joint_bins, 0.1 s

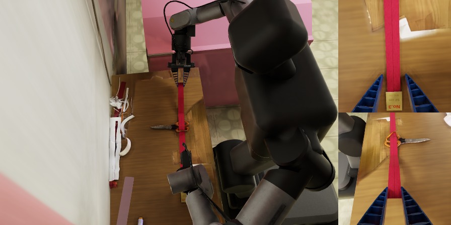R joints 0 -68 19 -66 55 -75 -34, 216 -360 57, 5 73 -69, 100 -8 0, 25. L joints -56 53 -86 -112 -121 -51 -74, 245 103 15, -2 -27 -96, -100 5 1, 42. Camera 340 468 1214, -4 -51 -86, -100 8 0

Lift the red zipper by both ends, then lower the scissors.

128 128 128 128 128 128 128 57 128 128 128 128 128 128 128 106
